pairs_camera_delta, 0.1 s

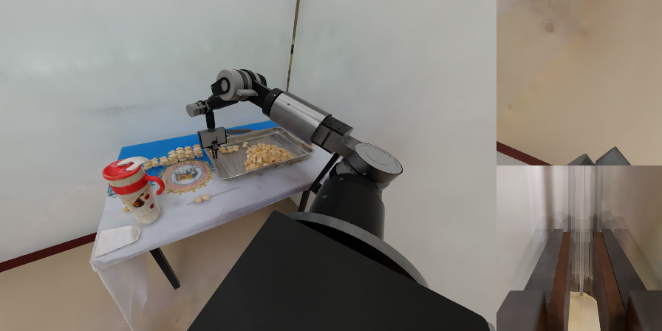R -193 -52 983, -1 81 59, -89 26 -37, 8. L -590 380 -98, 2 81 59, 82 32 -47, 74. Base. Head -55 36. Camera 556, 0 -81 -59

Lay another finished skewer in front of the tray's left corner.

R: position x=+0 y=+2 z=+1 rotation rx=-0.1 ry=+0.0 rz=+0.0 grip=-1 | L: position x=+0 y=+0 z=+0 | base forward=+0 left=+0 turn_left=+0.0 | head pan=+0.1 tilt=+0.0
